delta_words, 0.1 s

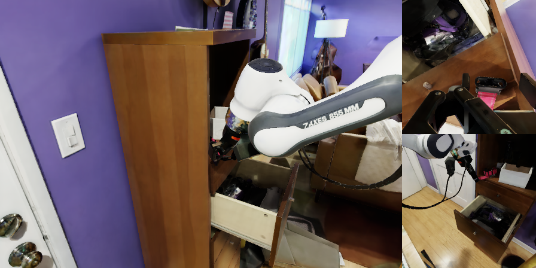R 67 383 626, -19 90 39, -90 0 -44, 64. Camera 388, -1 42 91, 100 2 0

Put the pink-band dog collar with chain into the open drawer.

R right 3 up 1 away 5 tipaway 0 close 42
